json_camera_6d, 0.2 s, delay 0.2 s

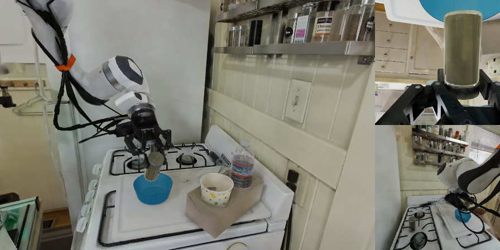R -88 103 594, 31 84 -44, 89 -10 44, 45. Camera 501, 5 -95 -32
{"arm": {"position": [-0.088, 0.103, 0.594], "rotation": [-0.324, 0.532, 0.782, 0.893, -0.102, 0.439], "gripper": 0.045}}

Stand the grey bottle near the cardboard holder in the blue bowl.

{"arm": {"position": [-0.090, 0.120, 0.606], "rotation": [-0.163, 0.715, 0.680, 0.952, -0.067, 0.299], "gripper": 0.005}}
